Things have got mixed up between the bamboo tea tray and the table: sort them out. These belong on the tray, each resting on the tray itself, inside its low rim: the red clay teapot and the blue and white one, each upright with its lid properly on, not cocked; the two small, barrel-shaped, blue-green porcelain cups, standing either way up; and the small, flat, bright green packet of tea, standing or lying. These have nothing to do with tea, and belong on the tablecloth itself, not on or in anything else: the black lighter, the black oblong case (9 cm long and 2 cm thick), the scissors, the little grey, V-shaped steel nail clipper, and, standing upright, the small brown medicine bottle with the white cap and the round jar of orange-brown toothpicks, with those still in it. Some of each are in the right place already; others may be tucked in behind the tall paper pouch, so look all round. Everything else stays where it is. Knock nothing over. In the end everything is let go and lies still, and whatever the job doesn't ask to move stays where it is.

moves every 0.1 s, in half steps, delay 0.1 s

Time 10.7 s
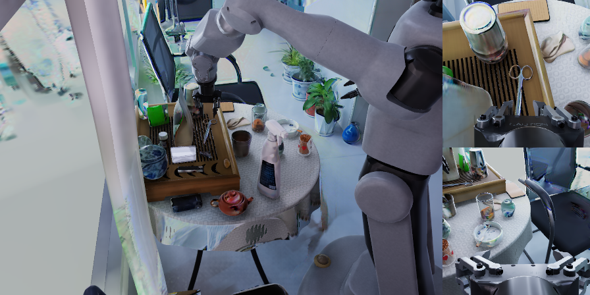C538 R607682567424560527534502594102e715646473 L489688535501596529600500496034e515562445

L497502512496502502500e518492535
L491500507
L494498504
hold
hold
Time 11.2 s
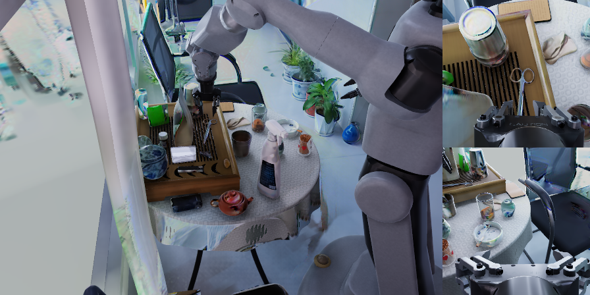C538 R607682567424560527534502594102e715646473 L489688536501596528600501495034e516563450

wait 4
L498520500498498498500
L498540502
L498544506
L495534512
L495524512
L496514506
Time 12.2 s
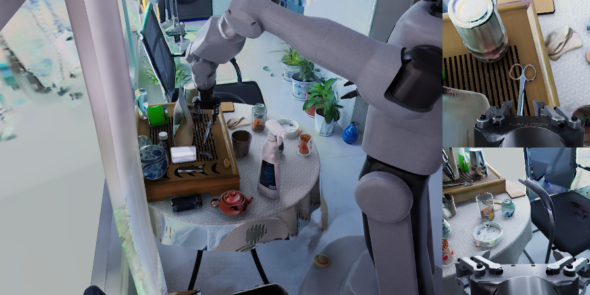C538 R607682567424560527534502594102e715646473 L489698537502596526600499496034e516569453

L496510506
L495512508
L500514506
L498510506
L498510506
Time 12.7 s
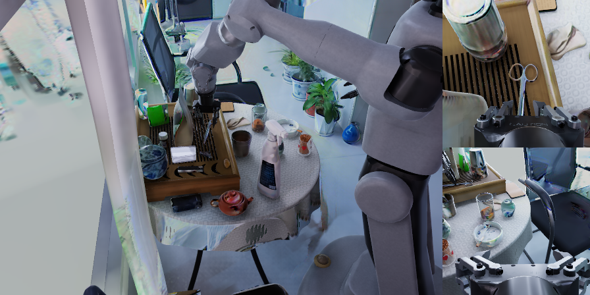C538 R607682567424560527534502594102e715646473 L489701538502596526600499496034e516571454

L498510506
L498510506
L496506506
L498502504500500502466
L498500502500500502466
